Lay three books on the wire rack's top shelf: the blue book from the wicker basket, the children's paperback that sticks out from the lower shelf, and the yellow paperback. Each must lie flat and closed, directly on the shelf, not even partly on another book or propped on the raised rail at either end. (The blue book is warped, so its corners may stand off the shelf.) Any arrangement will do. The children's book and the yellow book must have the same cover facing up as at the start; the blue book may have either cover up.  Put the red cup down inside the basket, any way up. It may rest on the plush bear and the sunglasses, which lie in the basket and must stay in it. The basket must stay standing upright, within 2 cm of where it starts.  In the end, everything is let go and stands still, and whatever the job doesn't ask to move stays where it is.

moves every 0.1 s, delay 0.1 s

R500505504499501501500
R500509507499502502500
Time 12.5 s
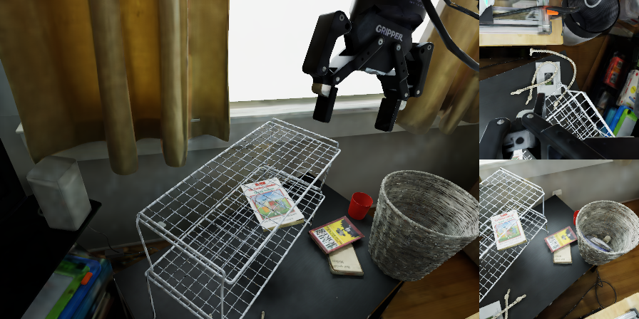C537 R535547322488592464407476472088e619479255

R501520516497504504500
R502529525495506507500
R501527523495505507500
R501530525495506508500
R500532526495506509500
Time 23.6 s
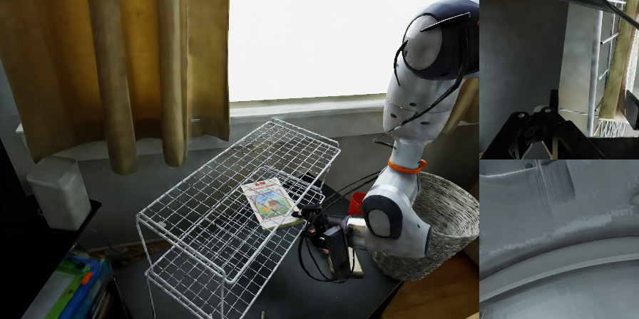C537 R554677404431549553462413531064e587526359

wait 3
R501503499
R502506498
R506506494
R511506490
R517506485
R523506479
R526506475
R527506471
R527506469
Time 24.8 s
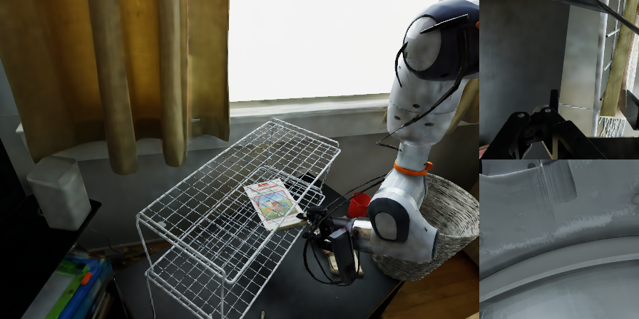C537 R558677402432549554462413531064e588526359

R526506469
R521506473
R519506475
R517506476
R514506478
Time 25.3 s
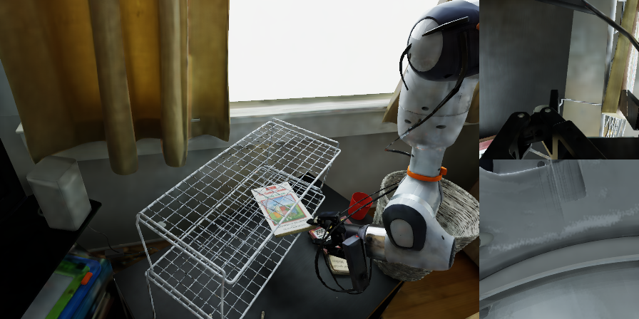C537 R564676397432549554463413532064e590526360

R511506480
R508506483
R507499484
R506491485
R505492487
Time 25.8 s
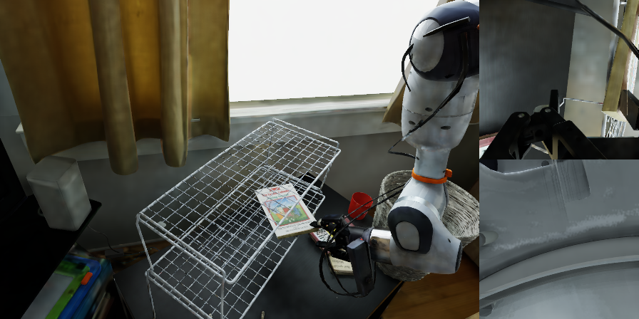C537 R566676395432549554463413532064e591526360

R503492490
R501492493
R500492495
R500492496
R500492498
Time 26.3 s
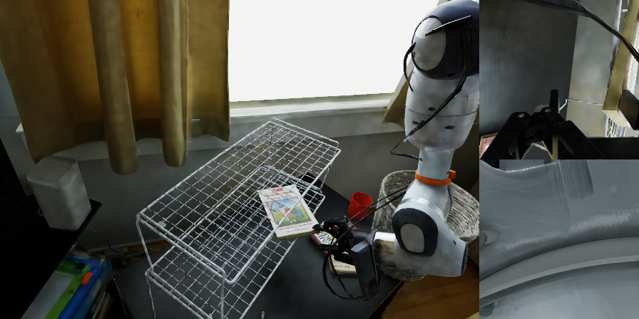C537 R567676392432550553462413532064e592525360

R500493501
R499494502
R498496502
R497499501
R497500500
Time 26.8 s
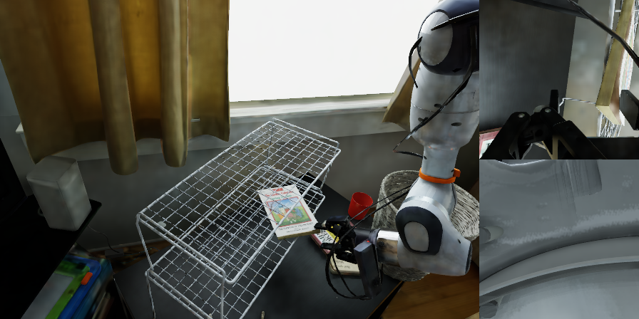C537 R568674392431550553461413531064e593523359

R497501500
hold
hold
hold
R501502500
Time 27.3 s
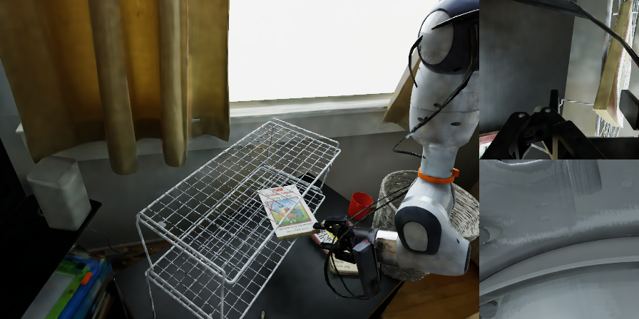C537 R567674392431549553462413531064e593523359

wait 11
R500500502
R498500504
R496499505
R491499509
R487498512
R485497514500501500486
R485497514500501499486
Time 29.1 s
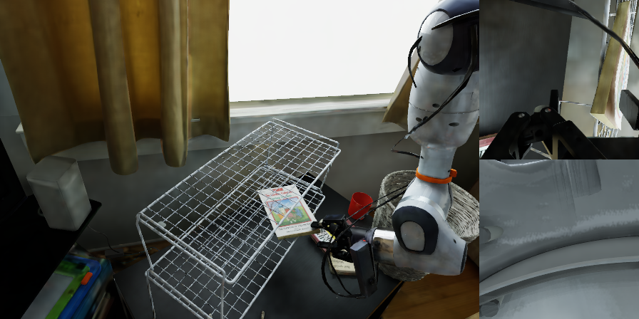C537 R565674393430548554463412530063e593523359

R488497511499501498472
R491497508498500498483
R494496505498500498465
R497495505498500497474
R498496503497501497471
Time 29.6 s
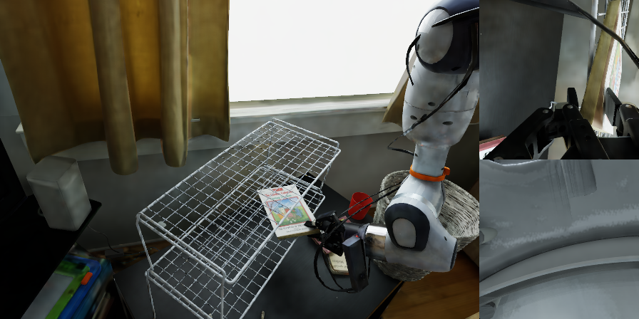C537 R561672397430545555464411528030e592523359

R500499500496501497474
R500499499496501497472
R500498499496501497472
R500496499496501497490
R500493499496501497490
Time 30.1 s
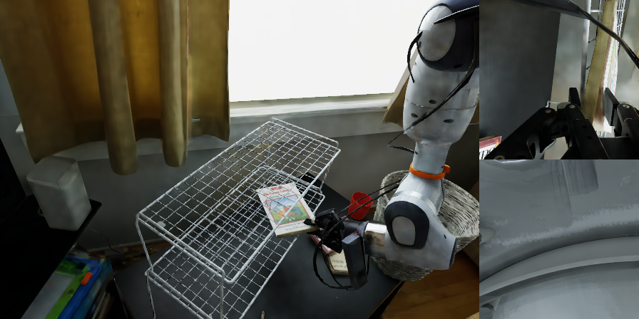C537 R561671397430545555464410527028e592522358

R500489498496501497490
R500485498495501497490
R499481499495501497490
R498477499495500497490
R497474499495500497490
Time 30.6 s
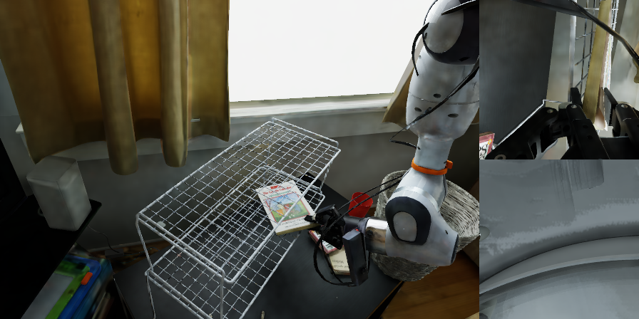C537 R560667398430544556464410526025e592518357

R496471499495501497476
R495469499494501498477
R494468499494501498478
R493466500494501498480
R491464501495500498481
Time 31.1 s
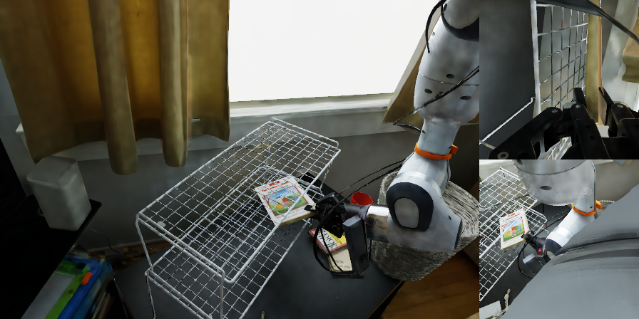C537 R558657400430545556464411526018e592509351

R493462499495500498483
R495461497494500498485
R505462488494500498486
R513459482495500499487
R518465480496500500487
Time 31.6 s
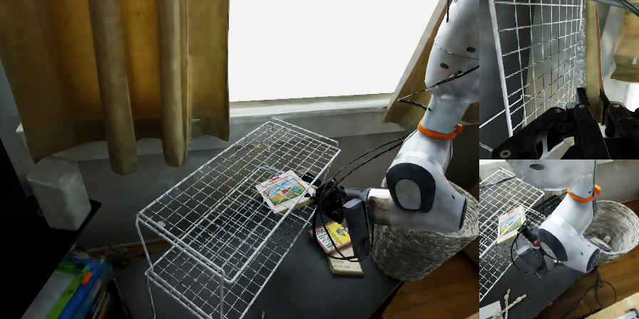C537 R557647402431547555462412527013e592499344

R520471480497501500490
R518477483497501501490
R515482485497500501490
R512484488497500501490
R509485491
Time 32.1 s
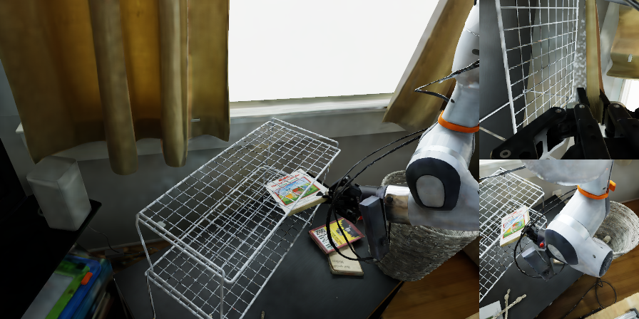C537 R563641397432548555461412528013e595493338

R508485492
R508485492
R508485492
R507486493
R505486495
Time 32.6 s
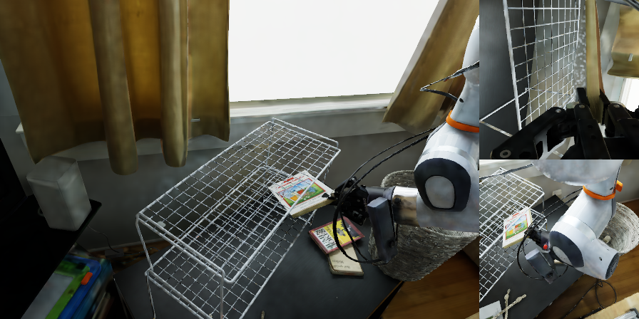C537 R566640394432549555461413529013e596492336

R502487496
R501487497
R501488497
R501488498
R501489498
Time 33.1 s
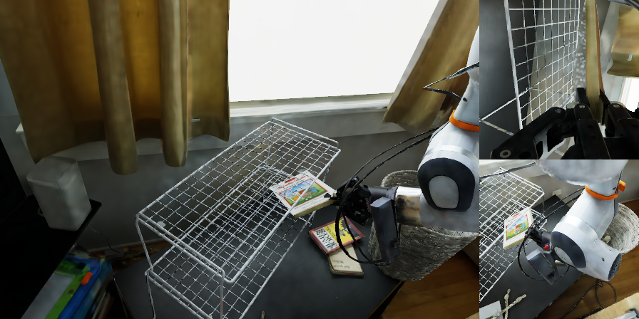C537 R567639393432549555461413529013e597491335

R500492499
R500496499
hold
R499503499
R499504499
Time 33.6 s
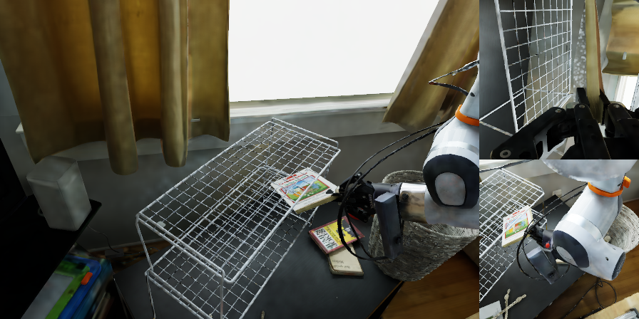C537 R567635393431548555463412530013e598488333

R499504500
R500503501
R500503501
R501502502
R500502502
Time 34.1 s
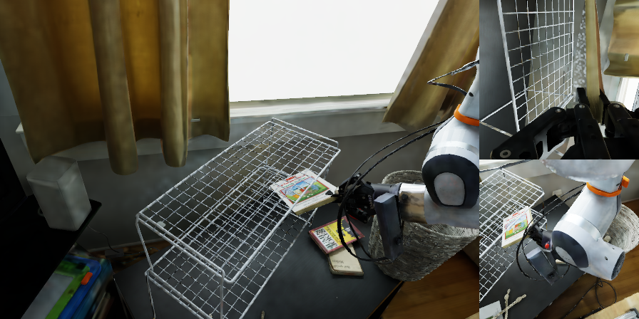C537 R567636393431548554462413530013e598488333

R500502502
R500502502
R500502502
R500502502
R500502502
R500502502
R500502501
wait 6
R506499498
R512498496500501498490
R525496491499501497490
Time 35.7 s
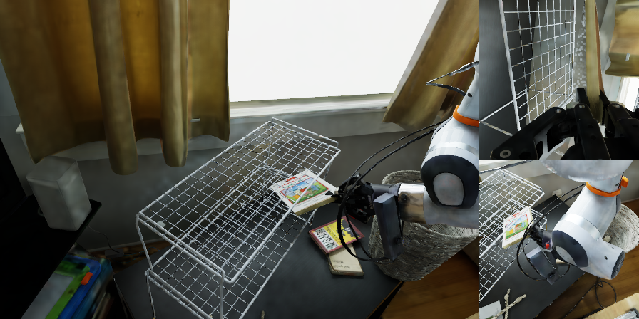C537 R567637393431549554462413530013e597489333

R537494486498502495490
R536491484498501496490
R539486481499501496490
R540483479499501496490
R544481477499502496490
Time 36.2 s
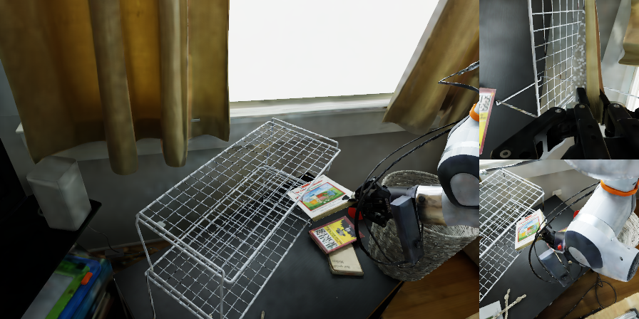C537 R578638391436554554457416534013e600488332

R534482480499502497490
R534479480500502498490
R534478480500501497490
R539476479500501497490
R530478483
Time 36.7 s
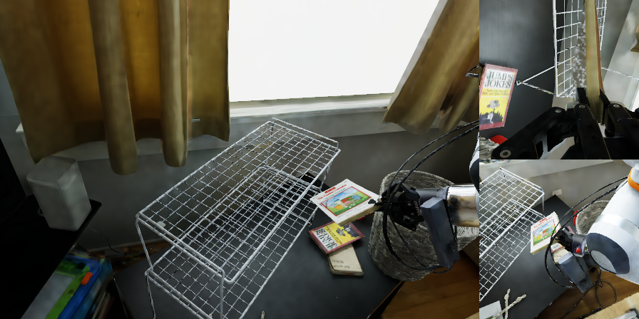C537 R593636386441560554453420537013e605484326

R535468483503501499490
R541460482504500499490
R540446485507498501490
R536434490510498503490
R516424497513496507490
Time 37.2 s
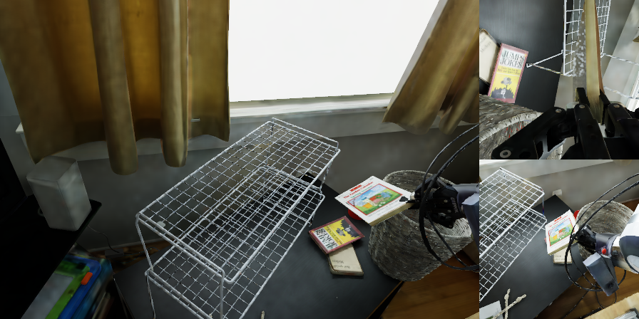C537 R611626382443561555449421535013e612478313

R497418502514493510490
R472419505514490513490
R456422506513487514490
R449437503510486513490
R446451500507486511490
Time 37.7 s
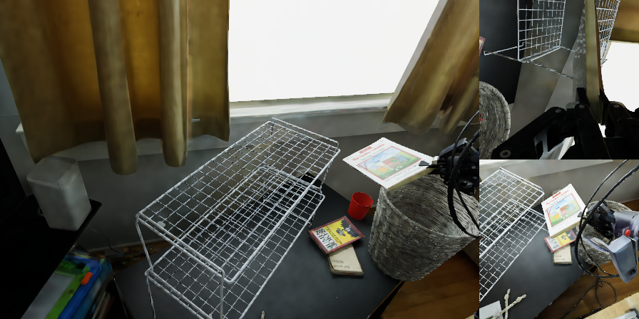C537 R610601387433547558455413520013e616473292

R445462498504486509490
R457474496502489506490
R457479496501489505490
R455481497500488505490
R450480498500487505490
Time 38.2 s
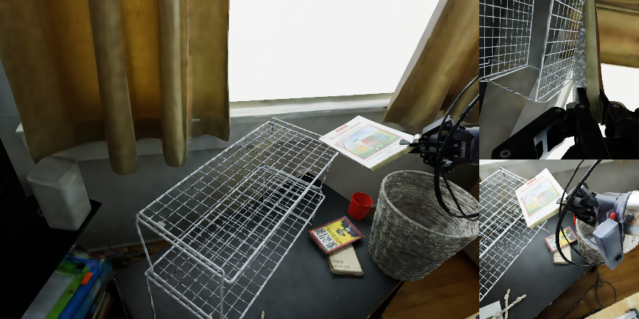C537 R595591389423540550460409511013e615473286

R459483499500489504490
R458485501499489503490
R456487501499489503490
R450488502498488503490
R460491502498491503490
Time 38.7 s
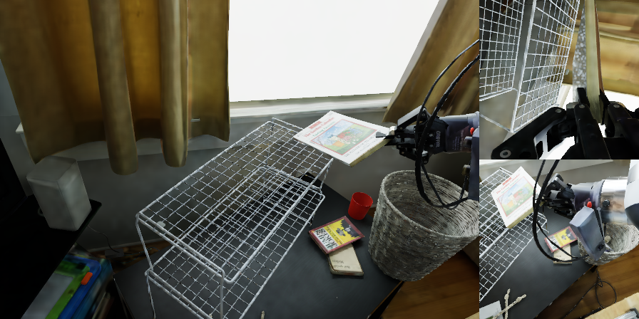C537 R581588389418540540460409508013e614473287

R459494503498491503490
R458498503497491502490
R452500504496490502490
R460500503497492502490
R459503504497492501490
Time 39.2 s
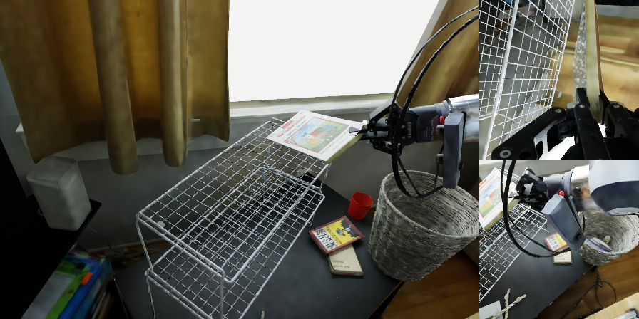C537 R564587390413541528459409505013e611473291

R458505503496492500490
R453506504496491500490
R462505503497493500490
R461510504497493499490
R461514504496494499490
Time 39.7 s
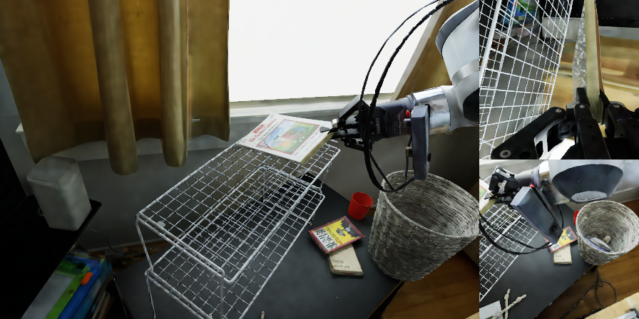C537 R549588390411542517458409504013e607473297

R468513504497495499490
R473517504497496499490
R480521504498497499490
R487522504
R492522504
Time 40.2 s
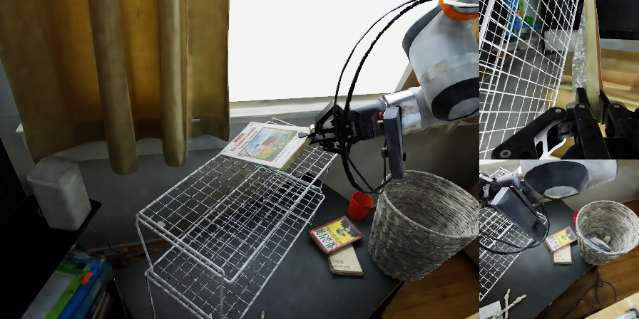C537 R539593390411544510456410505013e602475304

R496519503
R498516503
R498512502503499501514
R499509502503499502512
R501511501503499502519
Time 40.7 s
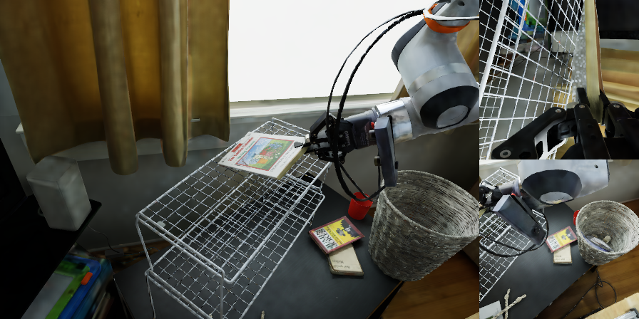C537 R539600391411546509455411507017e600477310

R503514500502499502510
R505520499502499502506
R507524500502499502500
R508525500502499503500
R507524501502499503500
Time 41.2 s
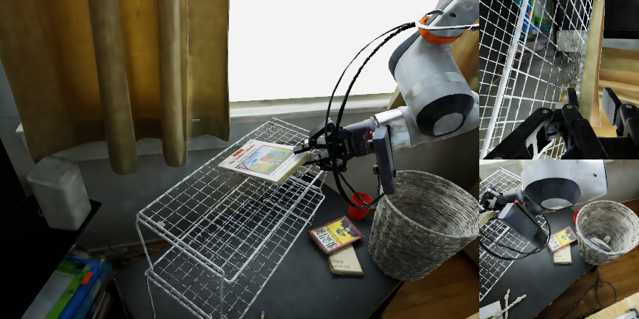C537 R540606390412547510454412507032e598478314

R505519501502499504500
R503515501503499504500
R501511501503499504500
R500509501503499504500
R500506501502499504500
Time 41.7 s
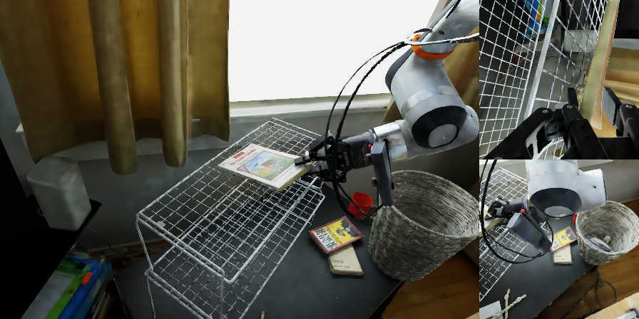C537 R542613390412547510453412507032e596481320

R499506501502499504505
R498506501502499504505
R497505501503499504505
R497504501503499504500
R497501500503499504500
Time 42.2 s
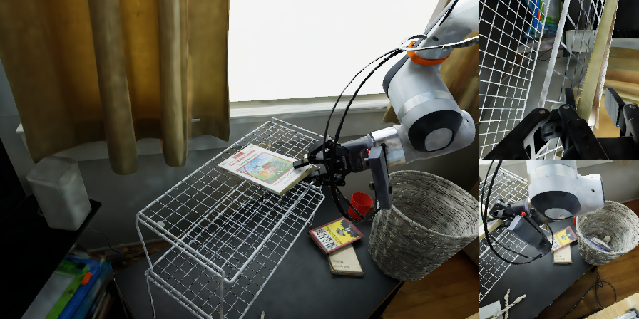C537 R542616391412547510453412508037e595482323

R497500500502498504500
R497498499502498504500
R497498499502498504500
R498498498502499504500
R499499499502499503500
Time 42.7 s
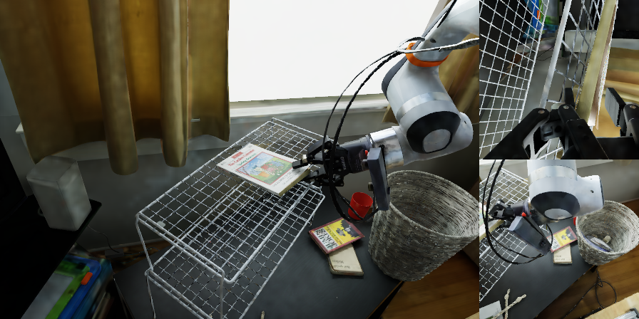C537 R541616391412546510454411507037e595483324

hold
hold
hold
hold
hold
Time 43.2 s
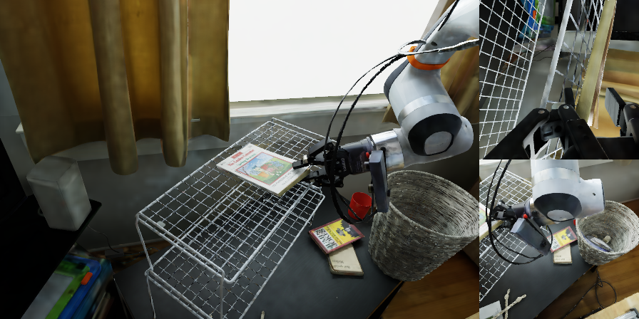C537 R541616391411544510457410505037e595484325

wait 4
R503500499
R505500499
R510500499
R516500498
R522499496
R527497493
R531490491
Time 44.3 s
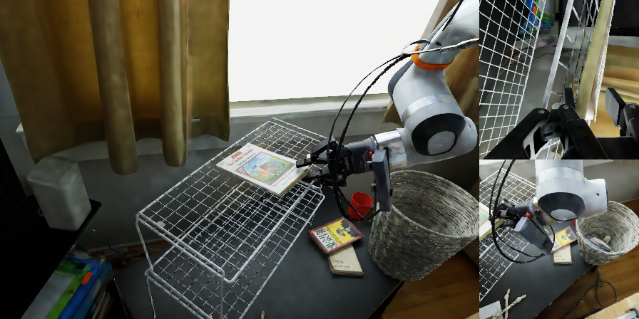C537 R544616392411544511457410505037e597484325

R533483490
R538480492502496499500
R543479494504495498500
R546490497506494497509
R546501500508492496509
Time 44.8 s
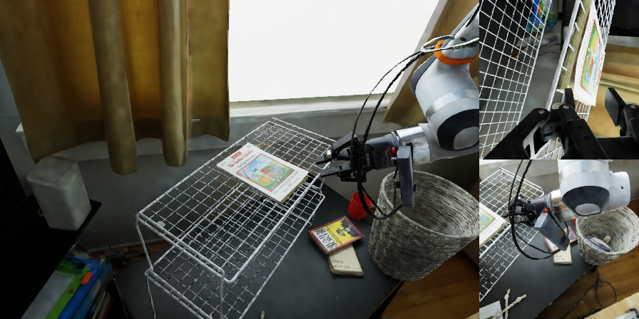C537 R557613393411544511456410501039e601483324

R544511503508491496506
R543519505508490495500
R543526506507489494500
R543530507506489493500
R533525504504491494500
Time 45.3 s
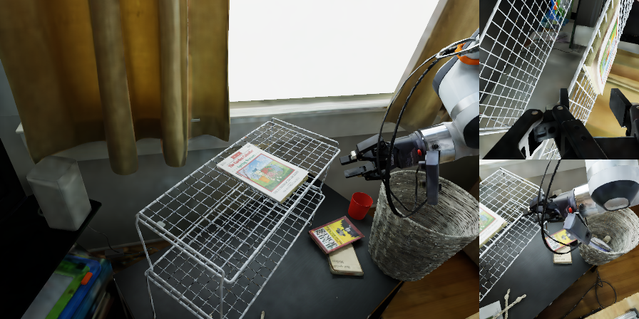C537 R572616396413548510451414488046e605484327

R534524504503490493509
R537524504503489492509
R543524505504488491506
R537519504503490493500
R539520503502490492500
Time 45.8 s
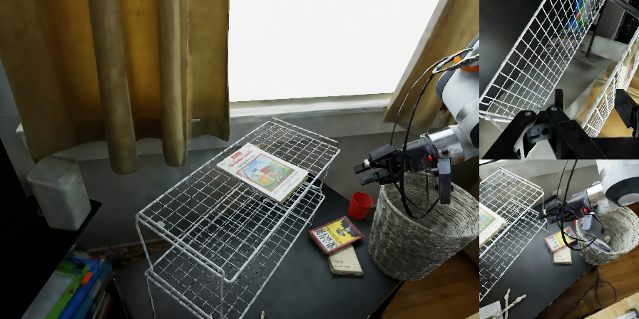C537 R585624399417555505445419477056e607489335

R542520502501489490500
R547521502501488488500
R538516502501490490500
R541516502500490489507
R544516502499489487507
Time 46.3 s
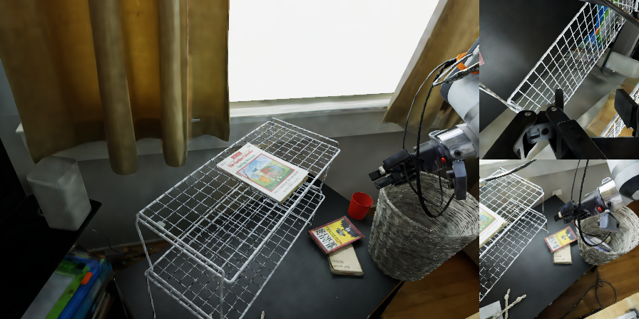C537 R596629401422562500441425470056e608493339

R550517502499488485506
R555516503499487482500
R558515503498487481500
R553512502498488482500
R554509502497488480500
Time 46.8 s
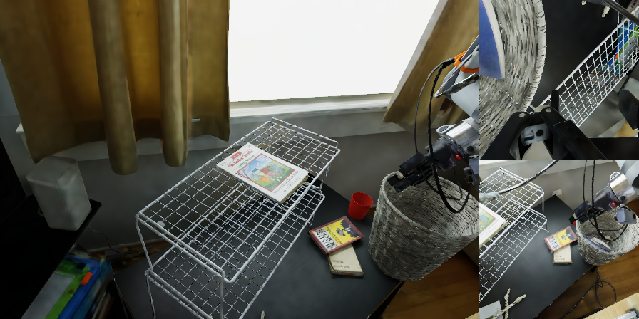C537 R611634401432572491435434462063e609496342

R555508501495488479500
R549506501495490480500
R550505501494491479500
R552506500493491477500
R543505500494493480500
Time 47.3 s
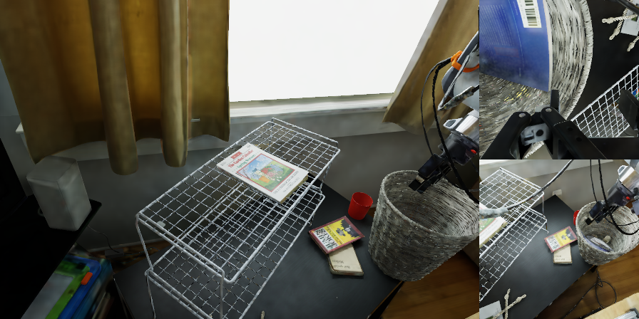C537 R629636401450584479429447454063e609499345

R536513500494494483500
R530520499495495485500
R526520499495496487500
R520522499496498489500
R515520501497499491500
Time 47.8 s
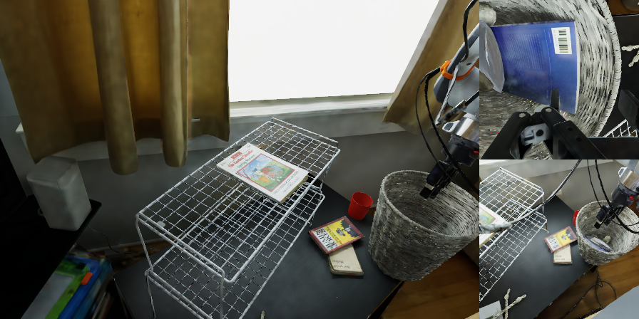C537 R638641400463589472426454451063e607502348

R512518502498499492500
R510515503498499494500
R508512504499500494500
R507510505500500495500
R506509506500500495500
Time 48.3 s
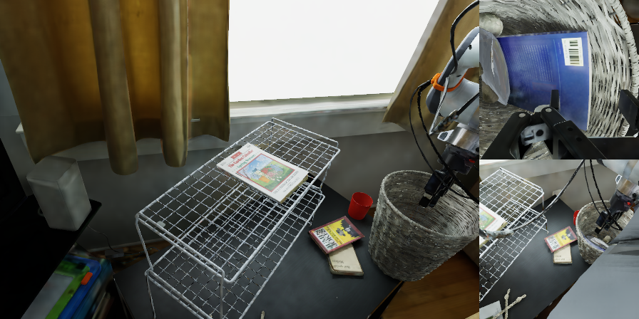C537 R639648398467589469425455451063e606506351

R505509506500500496500
R505509506500501496500
R506508507501501496500
R506506507501501497500
R506503508501501497500
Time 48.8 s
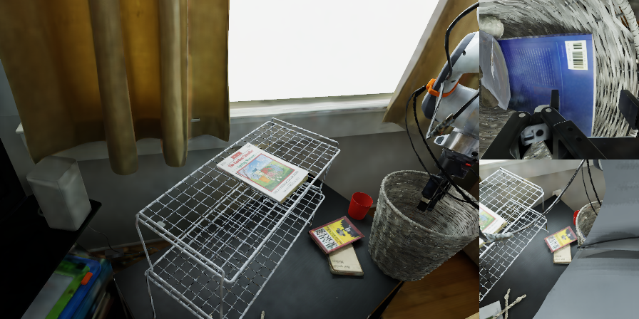C537 R639651397468589468425455451063e606508352

R506501508501502497500
R506500508502502497500
R506500508502502497500
R506500508502502497500
R505499506
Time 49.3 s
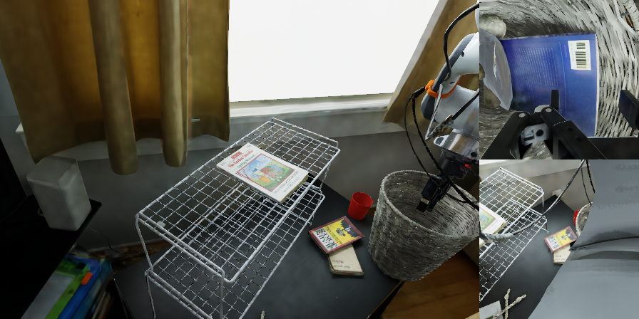C537 R640652398468589468425456451063e605509353

R503499504
R501499502
hold
hold
hold
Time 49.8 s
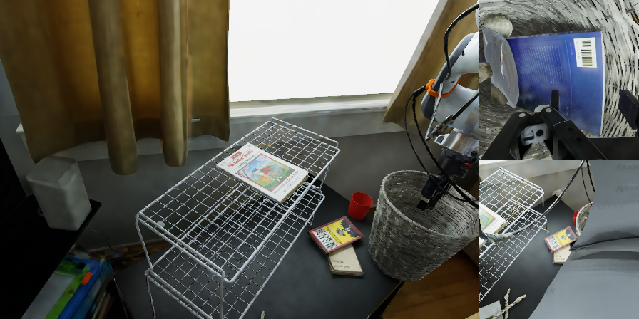C537 R641652400470590470423458452063e606509353

hold
R498502498499500501500
R497504497498500502500
R494512494496500505500
R492519491494500507500
R489527488491501510500
R487532487489501512500
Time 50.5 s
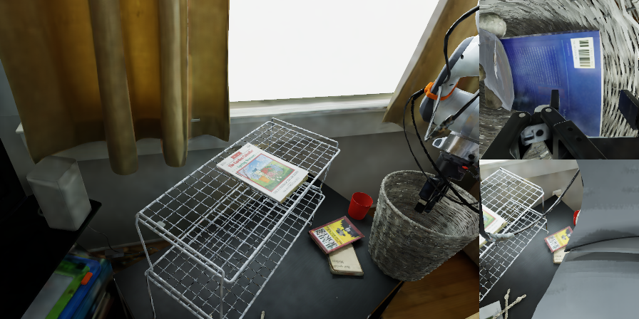C537 R639654398467589468424455453063e607511354

R487533488490501512500
R487532489491500512500
R487526491493500509500
R488521492495499507500
R489516493497499505500
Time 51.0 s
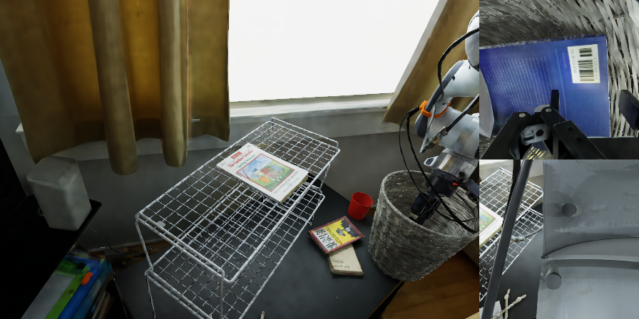C537 R634666394457581460429443460063e612521359

R489512494498499504500
R492509495499499504500
R494508496499498503500
R496509496499498503500
R496510496499498503500
